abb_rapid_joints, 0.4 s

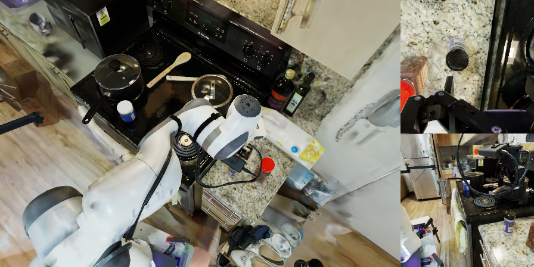R joints -3 -10 -21 -128 1 122 -11, 467 -200 135, 6 4 -100, 21 98 6, 88. Camera 76 -239 1007, 42 17 -89, 39 -92 1
MoveAbsJ [-2.5,-9.7,-21.5,-127.7,0.8,121.5,-10.9], vmax, fine, tool0;
g_MoveTo 87.8;

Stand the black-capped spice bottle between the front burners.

MoveAbsJ [-4.2,-3.2,-22.9,-123.8,-1.1,121.3,-8.3], vmax, fine, tool0;
